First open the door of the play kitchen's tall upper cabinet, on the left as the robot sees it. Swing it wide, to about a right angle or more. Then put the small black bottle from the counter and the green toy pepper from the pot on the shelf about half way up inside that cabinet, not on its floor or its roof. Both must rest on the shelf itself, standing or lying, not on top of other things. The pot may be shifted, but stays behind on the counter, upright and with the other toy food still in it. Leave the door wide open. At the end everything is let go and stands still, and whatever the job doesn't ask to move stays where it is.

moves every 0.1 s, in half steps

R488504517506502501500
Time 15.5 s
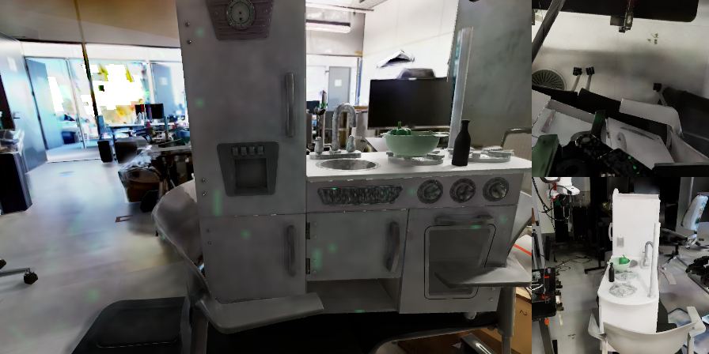C514 R549478319491599492411488456089e614399221

R478508534514504504500
R464514556522506504500
R454522567528508505500
R449526575530510503500
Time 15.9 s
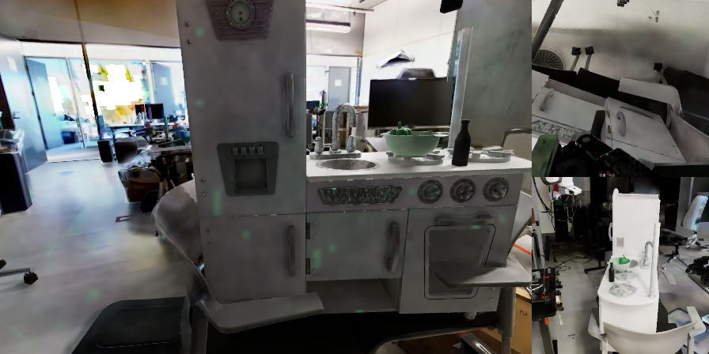C514 R544479327488599502410489457089e613399223

R447526577532510504500
R447524579532510504500
R449524581532510504500
R449522581532510506500
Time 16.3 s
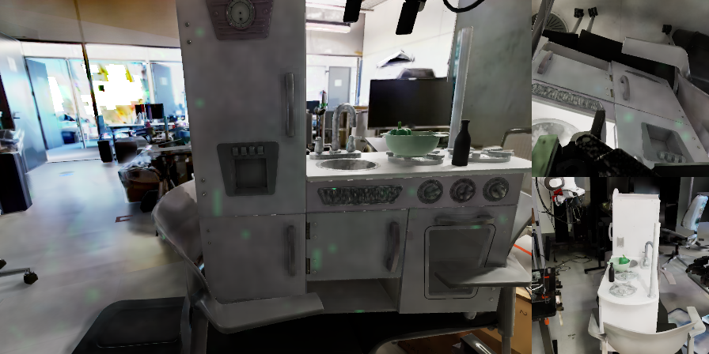C514 R536482338485597518409494460089e610399227

R449522581534510506500
R449522581534510506500
R449522581532510506500
R465516557522508504500
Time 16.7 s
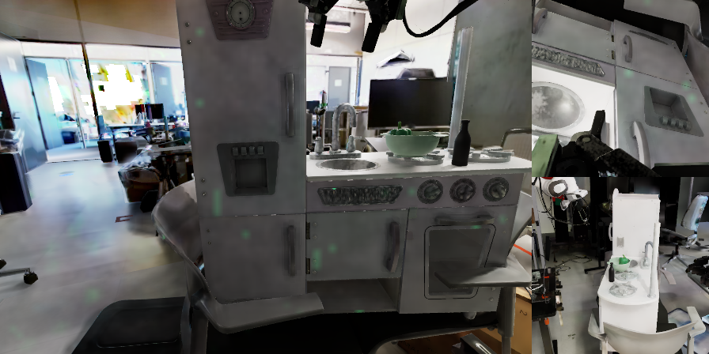C514 R528486349483593534407497462089e606400233

R468514555520508504500
R472508555520508504500
R470506555522508504500
R475504543516506504500
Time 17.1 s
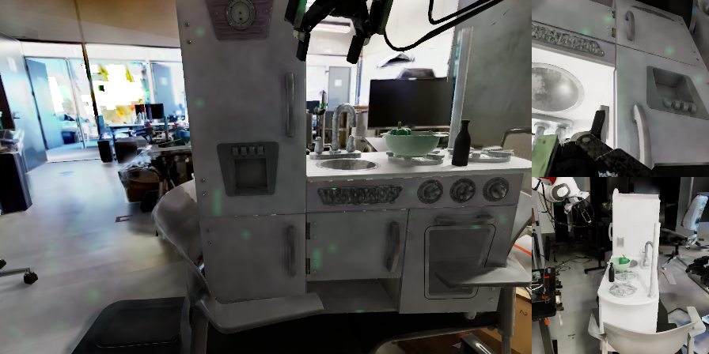C514 R524488356483589543406499465089e604400238

R477502540514504504500
R480500538512504503500
R480498538512504503500
R480498536510504503500
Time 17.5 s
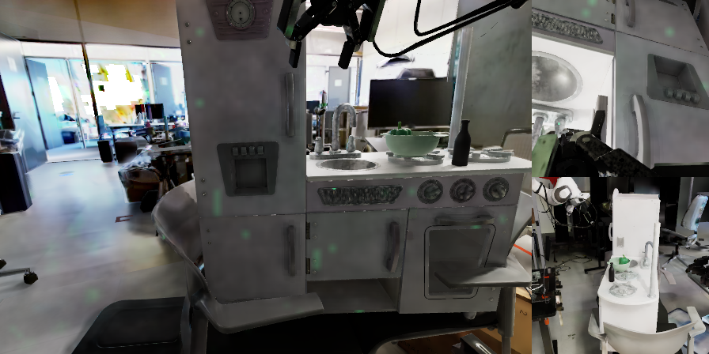C514 R522489359483586547406500466089e603401241

R482498532510504503500
R482498532510504503500
R483498530510502503500
R485498530510502503500
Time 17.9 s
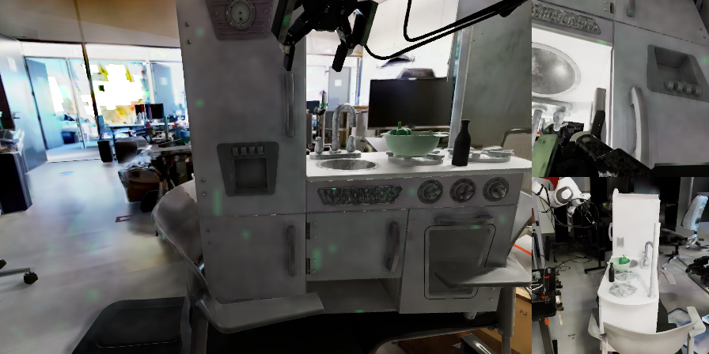C514 R520489362483585551406500467089e602402243

R489498525506502503500
R492496521
R494494517
R496494516
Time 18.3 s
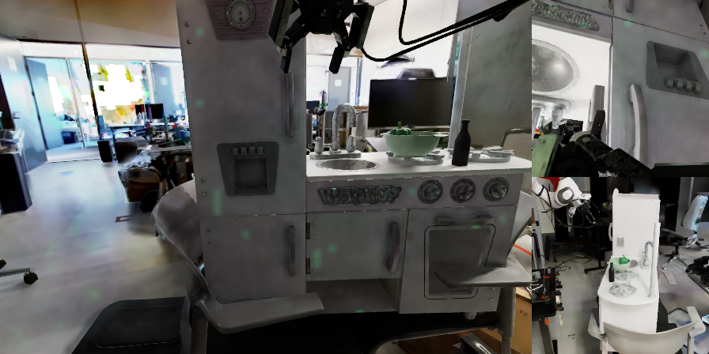C514 R519490363482584551406500467089e601402244

R496494514
R496494514
R497496512
R497498508
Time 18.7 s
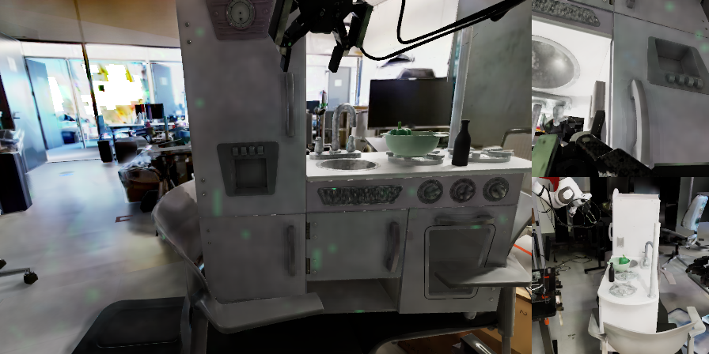C514 R519489364482583552405500468089e601402245

R498500504
hold
hold
hold
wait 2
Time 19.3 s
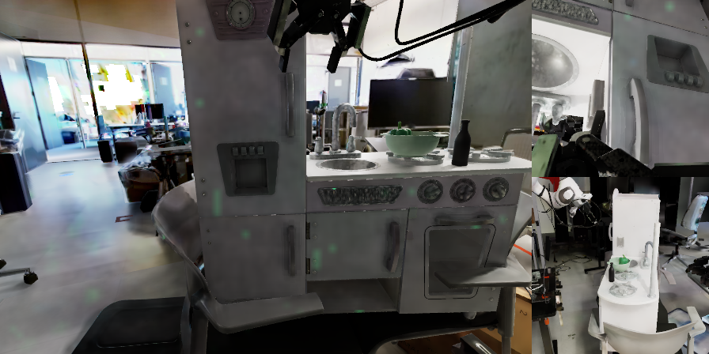C514 R519489365482583552405500468089e601402246

R496516522500500500461
R489534545502500500461
R486544557500502500463
R482556572500502500474
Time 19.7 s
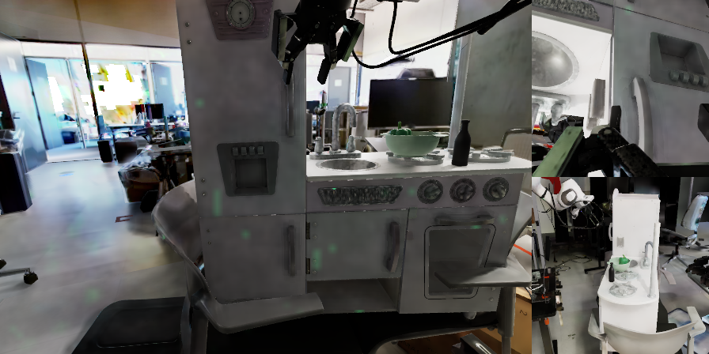C514 R518493369482583553405500468061e599404250

R479558580500502500484
R477556582500500500494
R478548572
R481538560
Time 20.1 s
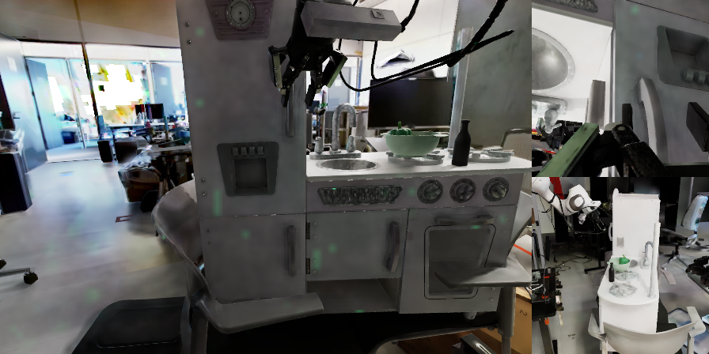C514 R516501379483583552405500469049e595409260

R485520541
R491508523
R497500512502500498460
R499496506502500498460
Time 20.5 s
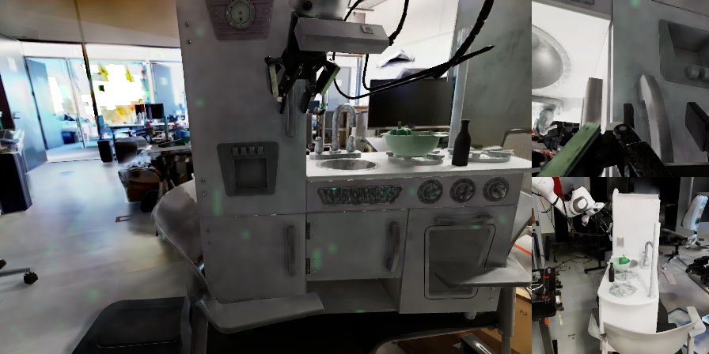C514 R514503383482583552405499469042e594411264

R500498504502500498460
R500498502502500498463
R500500500500500498473
R500500500500500500483
